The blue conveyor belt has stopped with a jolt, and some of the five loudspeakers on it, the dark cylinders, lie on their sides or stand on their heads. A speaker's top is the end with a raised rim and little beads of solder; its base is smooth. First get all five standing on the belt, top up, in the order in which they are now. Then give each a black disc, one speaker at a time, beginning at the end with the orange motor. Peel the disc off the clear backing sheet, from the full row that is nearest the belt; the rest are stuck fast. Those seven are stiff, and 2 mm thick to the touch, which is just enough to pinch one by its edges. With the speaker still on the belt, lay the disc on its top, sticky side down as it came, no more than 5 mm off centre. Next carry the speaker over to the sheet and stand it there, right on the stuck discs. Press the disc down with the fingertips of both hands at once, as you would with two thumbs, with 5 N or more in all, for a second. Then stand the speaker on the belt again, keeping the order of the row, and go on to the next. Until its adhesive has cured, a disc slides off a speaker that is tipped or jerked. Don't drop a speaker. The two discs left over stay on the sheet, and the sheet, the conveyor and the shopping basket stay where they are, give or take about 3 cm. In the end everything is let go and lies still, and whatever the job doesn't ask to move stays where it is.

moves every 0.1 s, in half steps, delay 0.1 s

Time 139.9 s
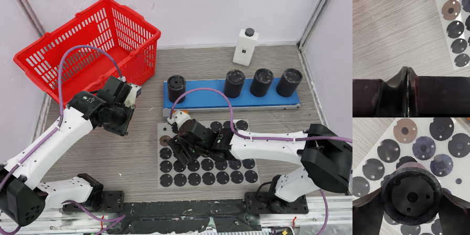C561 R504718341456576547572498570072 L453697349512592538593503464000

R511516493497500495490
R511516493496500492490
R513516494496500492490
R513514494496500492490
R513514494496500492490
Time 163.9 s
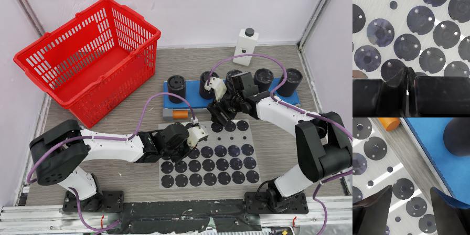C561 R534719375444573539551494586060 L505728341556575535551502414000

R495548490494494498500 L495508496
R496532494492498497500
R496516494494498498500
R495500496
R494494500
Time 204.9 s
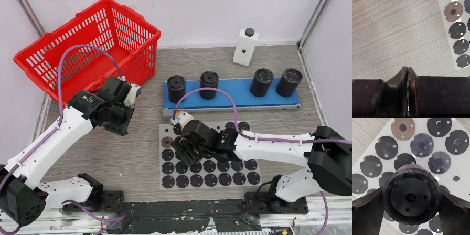C561 R508718340458578546571497570072 L453697349512592538593502464000

R475500487
R470500488
R474500489
R478500490
R483500494
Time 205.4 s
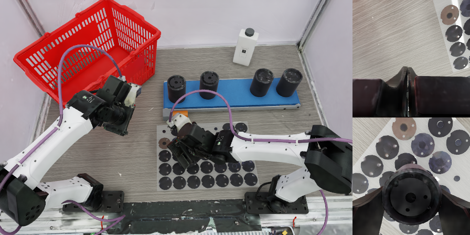C561 R505718338457578546571497570072 L453697349512592538593502464000

R487500496
R489500496
R491500497
R493490496
R497478495
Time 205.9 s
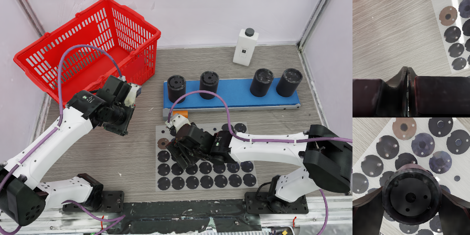C561 R504718337457578546571497570072 L453697349512592538593502464000

R506454502
R510430508
R530416542501510503490
R546402575506518508490
R566406611509526510490
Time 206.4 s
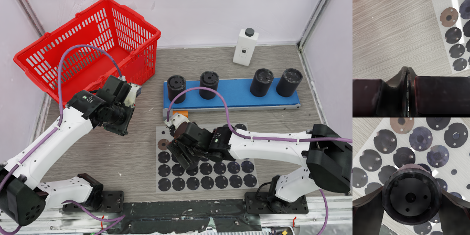C561 R507714338463582544573496569072 L453697349512592538593502464000

R578418626512528508490
R585434624513526506490
R588442621513524506490
R590442621515524507490
R587438622516522508490
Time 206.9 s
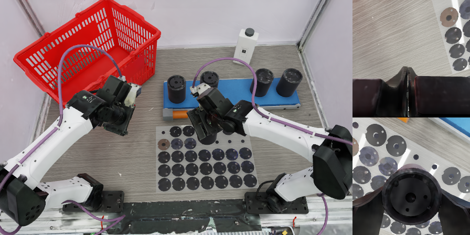C561 R525708359476582551588496548072 L453697349512592538593502464000

R583438629518524508490
R583444636519524506490
R578452643517524506490
R575452648519526506490
R562450660523526508490
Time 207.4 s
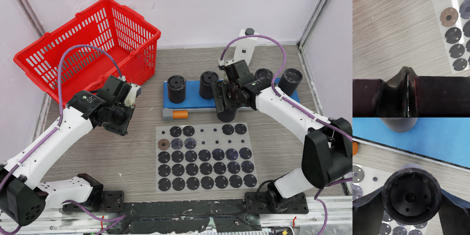C561 R545705381488582556596496527072 L453697349512592538593502464000

R556448667527526509490
R538454663530522510490
R528462655535520510490
R512482608529512508490
R505496567523506506490
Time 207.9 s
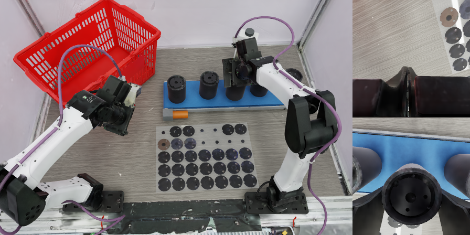C561 R554708405496580559599497510072 L453697349512592538593502464000

R504498533516504503490
R507498517510502501490
R509504505506502502490
R510508497504502501490
R509508499
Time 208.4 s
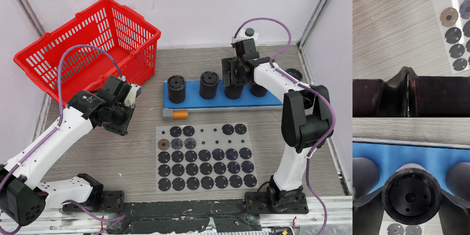C561 R554711408497580560600497509072 L453697349512592538593502464000

R509508499
R509506499
R509506499
R509506499
R509506499
R508506501
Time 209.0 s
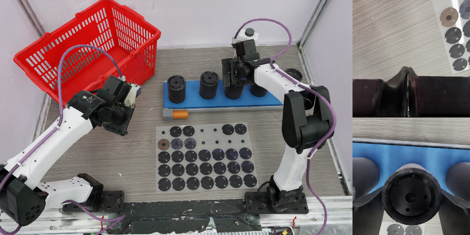C561 R554711408496579561600498509072 L453697349512592538593502464000

R508506501
R508506501
R508506501
R508506501
R508506501
R508506501
R504504501 L523504508505504497500
R499502502500500500490 L546508513511508493500
R499502502500500500516 L587526506510522491500
R499502502500500500516 L616540499510532491500
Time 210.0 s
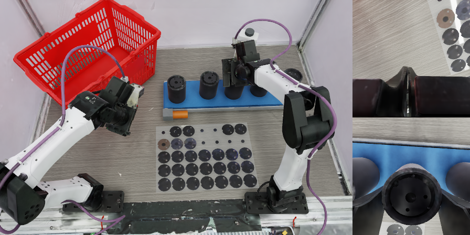C561 R554711407496579561600498509073 L457698349515591539592502461000

R499502502500500500514 L640552491507544492500
L653558484507548492500
R501486496 L658558482508552490500
R503470492 L662556477508556490500
R502432494504500501500 L659554474510558491500
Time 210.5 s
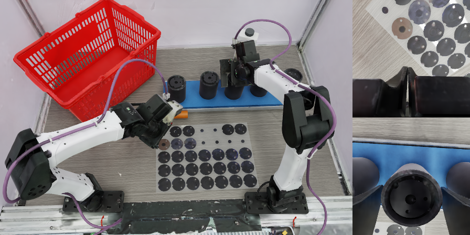C561 R554712407496579561600498509087 L482711344526591531575501434000

R500394494508498503500 L658550469510562489500
R493368496513492504500 L625544479510550489500
R487352496518484508500 L596536492509536486500
R484376459521462505500 L552528501504520495500
R483410425520440503500 L520526503499510504500
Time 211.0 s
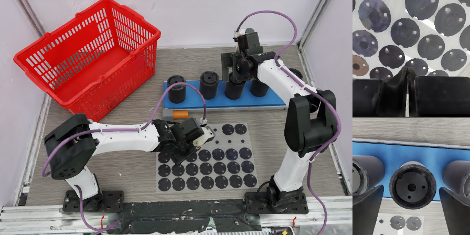C561 R554701406494578562599499511087 L502727336532592521552502414000

R476460390520416496494 L508516501498506506500
R467498379523402493494 L508500503
R448534392530392491482 L513488504501506496500
R434554408536386493486 L513484504502506494500
R430568426539392496482 L513484504502506494500
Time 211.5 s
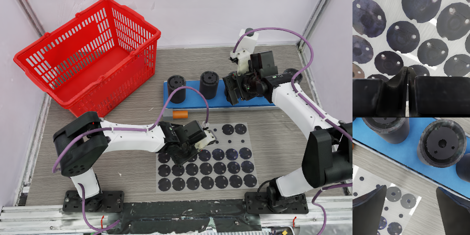C561 R551702384467575557584497554073 L502732336528594520551503414000

R431574436540398501490 L514484503502506494500
R447570457529426501493 L514484503502504494500
R463564473519450500500 L513486504
R477548488506470500500 L513486504
R486548487494482498500 L509488505
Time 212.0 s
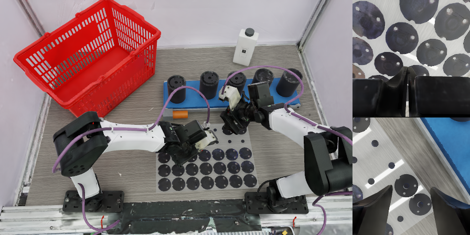C561 R546722370446573542554492584060 L503731336530594519549503413000

R487526489494486500500 L506490502
R487506494499488502500 L504494501
R486494497503490503500 L502494501
R486490497505490504500 L502494501
R486490497503490503500 L501494503
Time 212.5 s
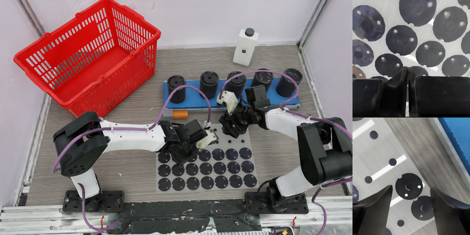C561 R546728369447576537552495585060 L503730336530593519548502413000

R486490497503490503500
R486492497503492503500
R490492499503494503500
R494492500
R497494501
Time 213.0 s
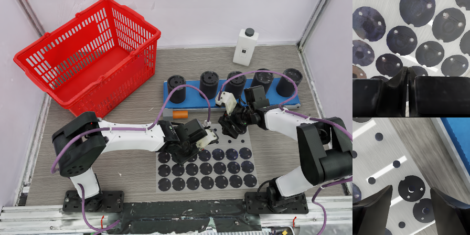C561 R544728368445575536549494587060 L504730336531593520548502413000

R499494502
R501494503
R501494503
R501496503
hold
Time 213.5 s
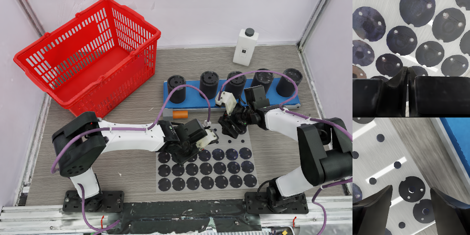C561 R544727368444575536548494587060 L504730336531593520548502413000

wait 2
R508510503494500498500 L497514497498500506500
R514520503490500499500 L493526496497500509500
R513528500488500498500 L489534494494500511500
R511534498484502497500 L483546494493500515500
R508528494487502496500 L477548492492500516500
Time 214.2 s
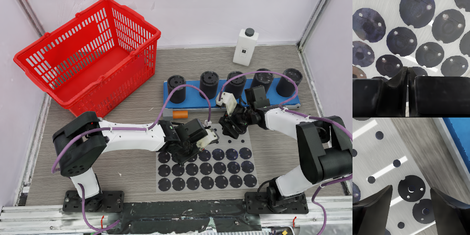C561 R545729368444576534548496588060 L504730336531593519548502413000

R508524494489502496500 L477544488492500516500
R508516496491502497500 L479536489494500513500
R507514498491502497500 L482530492494500511500
R507512498492502497500 L482528492494500511500
R506510500492502497500 L482528492494500511500
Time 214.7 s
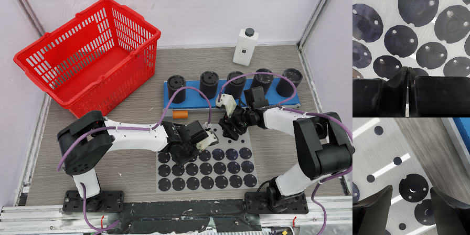C561 R545731367445577532548498588060 L503733336528594518548503412000

R506508500492502497500 L482528492494500511500
R506508500492502497500 L482528490494500511500
R506506500 L482526492496500511500
R504504501 L485516493497500508500
R505504497 L485514493498500506500
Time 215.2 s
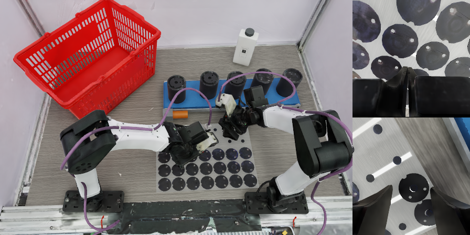C561 R545732367445578530548500588060 L502734336526595517548503412000

R503504497 L487512494498500506500
R503504497 L487512494498500506500
R503504497 L487512494498500506500
R503504497 L487512496498500506500
R503504497 L487512496498500506500
R503504497 L487512496498500506500
R503504497 L487512496498500506500
R503504497 L487512496498500506500
R503504497 L487512496498500506500
R503504497 L487512494498500506500
R503504499500500500480 L487512494498500506500
R503504497500500500480 L487512494498500506500
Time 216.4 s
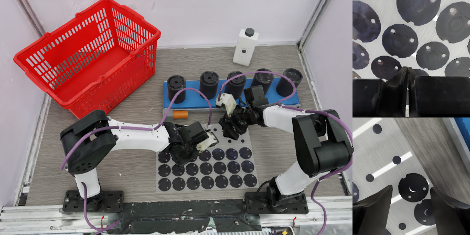C561 R546732368445578530548500588057 L502734336526595517548503412000

R499504496498500499485 L487512496498500506500
R497504495498498499494 L487512496498500506500
R497504495498500499494 L487512496498500506500
R497504495498500499494 L487512496498500506500
R496486501504500501504 L487512496498500506500
R496470507509500503500 L487512496498500506500
R497444508514500503500 L487512494498500506500
R499420510518502504500 L487512494498500506500
R513384525518514504500 L487512496498500506500
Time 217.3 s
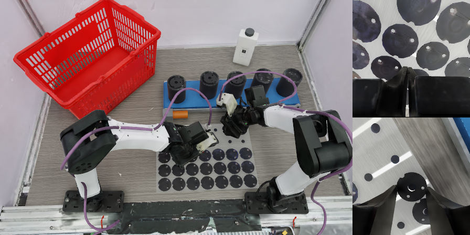C561 R546731367446578531549500587045 L503734336526595517548502412000

R526356547516528503500 L486512497498498506500
R553346581514552503500 L497498501500500500500
R579348598511572504500 L509482505504500495500
R596360596507584504500 L509460505506500489500
R604366592504590506500 L511438506508498484500
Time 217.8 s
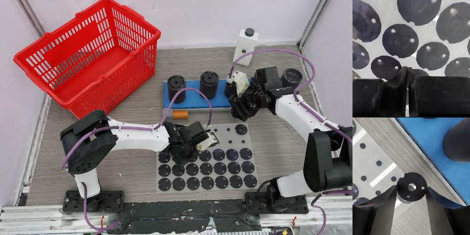C561 R554709377456577546567494574045 L503734336526595517548502412000

R605372597506592506500 L493408515509490486500
R608380606506596508500 L478380520509482486500
R608406619508596509500 L437370542510458489500
R606424631510596508500 L402370564510436491500
R580460618516576508500 L374372578511422493500
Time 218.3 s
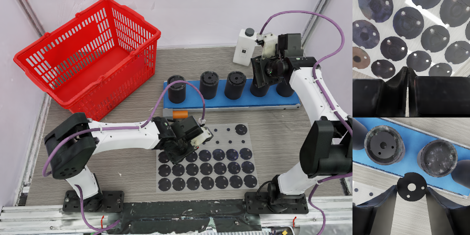C561 R574691397486577563596495528045 L496724337526595519555502417000

R555486601520556509500 L359376575510418495500
R528510554516532508500 L361382561510424495500
R514512532515518505500 L366386554510430495500
R507498523516510503500 L401396549513446492500
R506488521516506501500 L430408544516460491500
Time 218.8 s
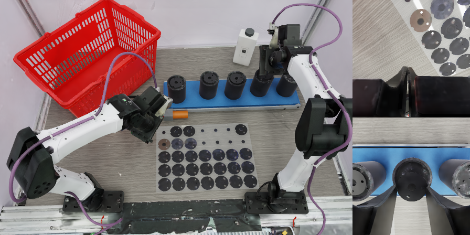C561 R581697407500579562600498502045 L470707348514594530587503452000

R506474525519506500500 L467432529515478492500
R506470527519506500500 L487450519513488494500
R506472525519504500500 L497456516515494494500
R504472525517504499500 L501456517515494492500
R505474523516504501500 L504456520516494491500
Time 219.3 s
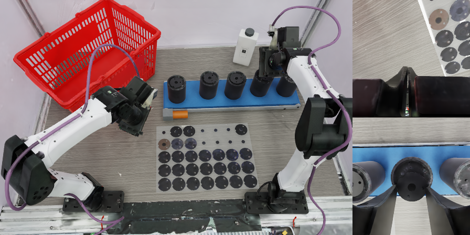C561 R581698407501578562600498501045 L463703350509595531592504461000

R504474518515502501500 L505456523516494491500
R502478513511502499500 L504460520516496491500
R502482507506500500500 L501472515513496494500
R500486500 L500488506507498498500
R499488497 L501498504
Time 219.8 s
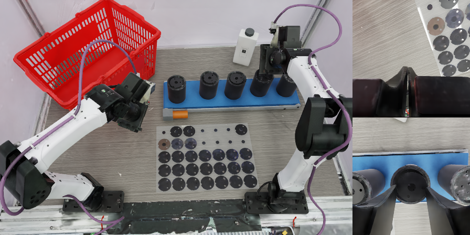C561 R582696410502575566600498499045 L463697352512592538593503464000

R499488497 L503502503
R499490497 L503504503
R498496499 L504502501
L504502501
L504504501
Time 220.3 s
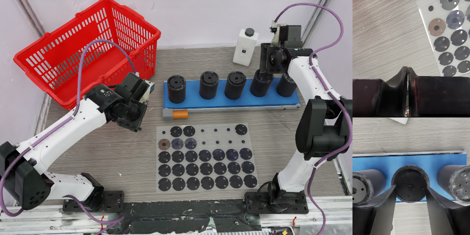C561 R582694410502574567600498499045 L463697353512591539593503464000

L504502501
L504504501
L504502501
hold
hold
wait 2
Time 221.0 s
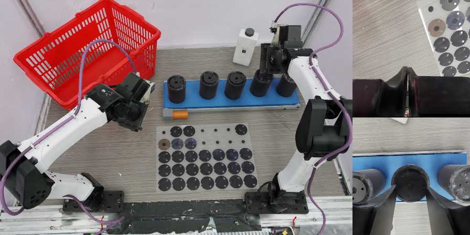C561 R582695409502574567600498499045 L463697353512592538593503464000

hold
hold
hold
hold
hold
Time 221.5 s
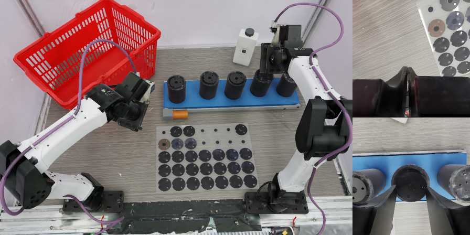C561 R582694409502574567600498499045 L463697353512592539593503464000

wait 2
R496512501496500501500
R491522501492500499500
R493530502489500501500
R493538502487500500500
R494540498489500501500
R494534498491500501500
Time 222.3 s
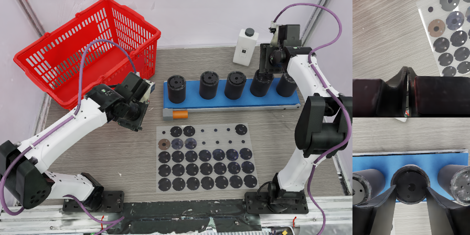C561 R582697410502576565600498499045 L463697353512592539593503464000

R494522498494500500500
R494520498
R494518498
R494516498
R494514498
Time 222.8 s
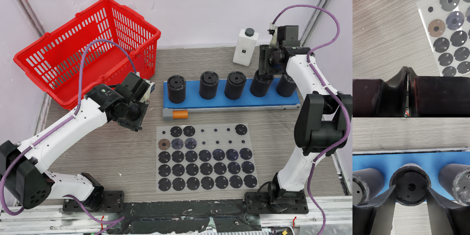C561 R582698410502577563600498499045 L463697353512592539593503464000

R494514498
R494514498
R494510498
R495506496
R497502497
hold
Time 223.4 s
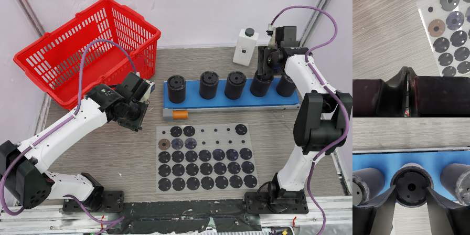C561 R581700410502578562600498500045 L463697353512592539593503464000

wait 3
R501502496
R500502494
R500502494
R500502494
R500502494
R500502494
R502502494
R500502494
R501500496
R501496498
R500492500
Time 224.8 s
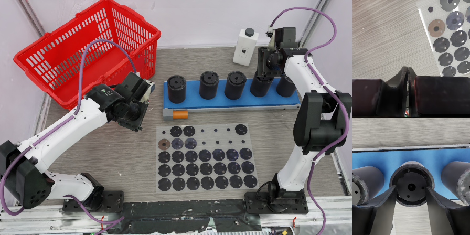C561 R581701409502579561600498499045 L463697353512592539593503464000

R500492500
R500492500
R502492501
R502492501
R502494501
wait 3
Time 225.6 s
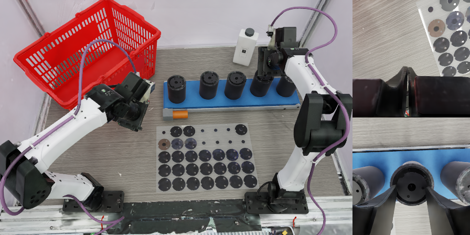C561 R581700409502579562600498499045 L463697353512592539593503464000

hold
R499500502500500500514
R499500502500500500507
R499500502500500500505
hold
hold
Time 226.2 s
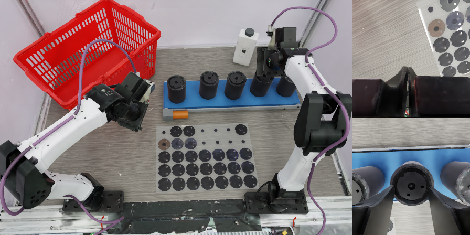C561 R581700409502579562600498499053 L463697353512592539593503464000

hold
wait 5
R500500500500500500535
R500500500500500500535
R500500500500500500525
hold
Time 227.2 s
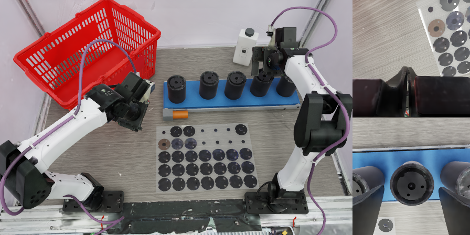C561 R581700409502579562600498499086 L463697353512592539593503464000

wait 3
R501508509504500499500
R501516517506500500500
R501526517506500500500
R501538511
R501548504
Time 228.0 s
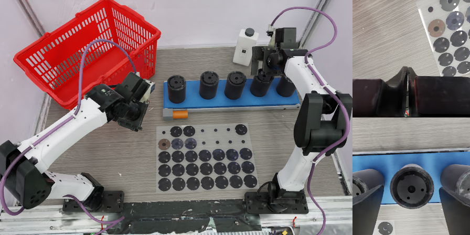C561 R581701411502577564600498499087 L463697353512592539593503464000

R501552503
R499548502498500499500
R501546504
R499544502496500501500
R501548498494500500500
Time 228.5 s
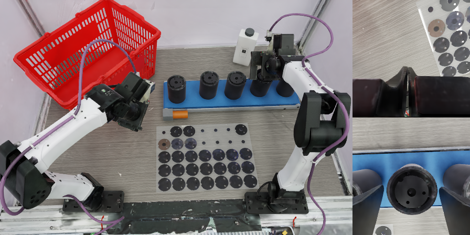C561 R581706410502577564600498499087 L463697353512592539593503464000

R501542498494500500500
R501536498
R500530500496500501489
R500528500496500501489
R501528498496500501492
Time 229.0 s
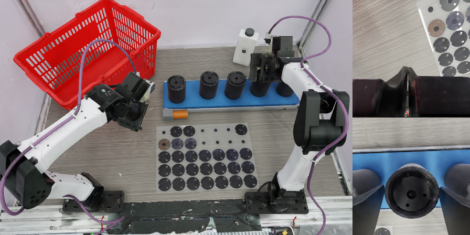C561 R581708410502577564600498499081 L463697353512592539593503464000

R501528498
R499526497
R498516499
R499504502500500500485
R501496503500500500485
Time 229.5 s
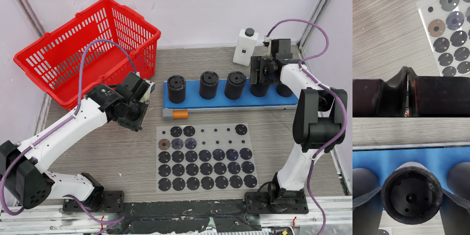C561 R581712409502579562600498499075 L463697353512592539593503464000

R501496503500500500489
R499496502500500500490
R499496502502500501490
R499496502
R501486498
R499476496
R499452491503498499490
R496432486502496501490
R485418457502486501490
R472406433506476500490
R452408406513466500490
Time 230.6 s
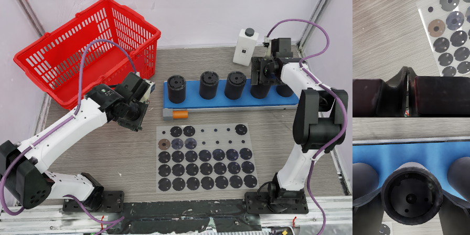C561 R581710406501581558600498501072 L463697353512592539593503464000

R438426384513462498490
R416458374509458499490
R402482378503458499490
R393492392503462499490
R392492402504466499490
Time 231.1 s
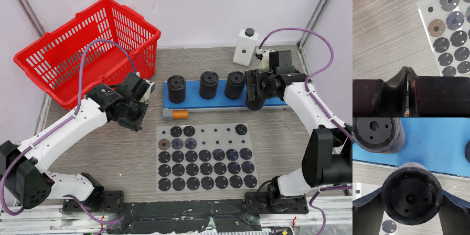C561 R569702385490579560598497520072 L463697353512592539593503464000

R388490413506472500490
R390488420508478501490
R390490427510482501490
R389492429509484503490
R388492431511484506490
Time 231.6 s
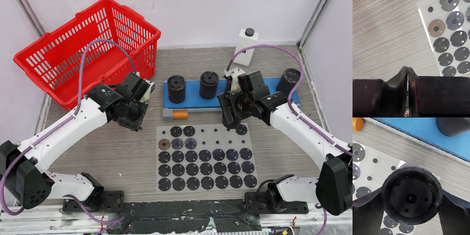C561 R544703367476579556590496544072 L463697353512592539593503464000

R387488434512484508490
R383486435513484513490
R378482437515482518490
R376486437514482520490
R376494435512480521490
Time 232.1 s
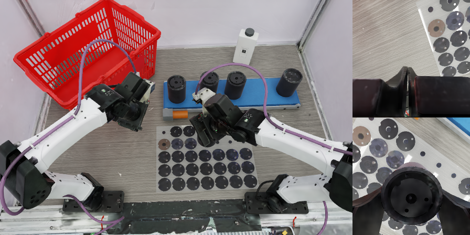C561 R521705350463577551579497561072 L463697353512592539593503464000

R398510446511484518490
R419520458509490516490
R460534480506498508490
R487542496503504503490
R508538503501506498490
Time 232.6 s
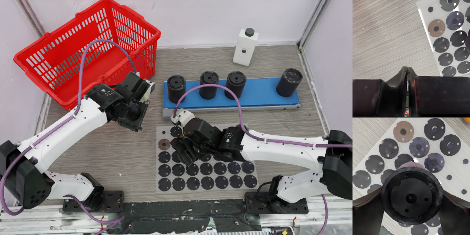C561 R507712338454576546570500571072 L463697353512592539593503464000

R515530501500504494490
R515516499
R514510496501504496490
R511506498
R508500501
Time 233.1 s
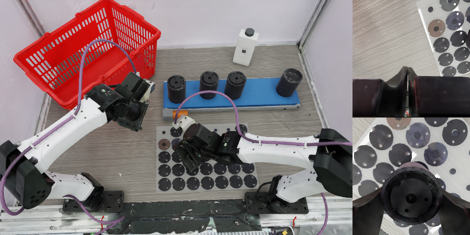C561 R509718336458579544570498571072 L463697353512592539593503464000

R506500500
R506500500
R508500501
R506500500
R508500501
R506500500
R506500500
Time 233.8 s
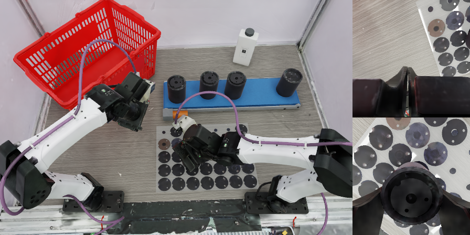C561 R509718336458579545571498570072 L463697353512592539593503464000

R506500500
R506500500
R504500501
R504500501
hold
